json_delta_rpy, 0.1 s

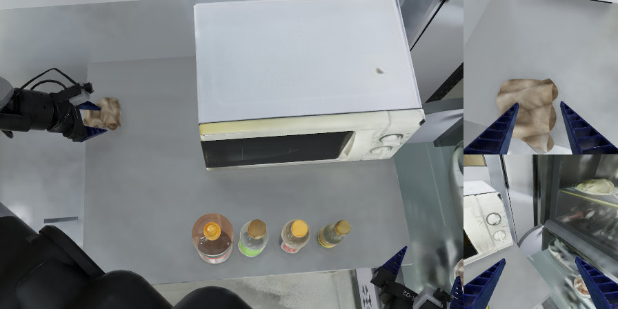R 441 -220 243, 96 15 -24, 16 -99 4, 103. L 266 561 44, 58 -33 -74, -49 -87 0, 62. Camera 138 9 1124, 24 21 -95, 66 -76 0

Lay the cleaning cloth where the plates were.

{"left": {"position": {"x": -0.2, "y": 0.9, "z": 0.0}, "grip": 0.67}}
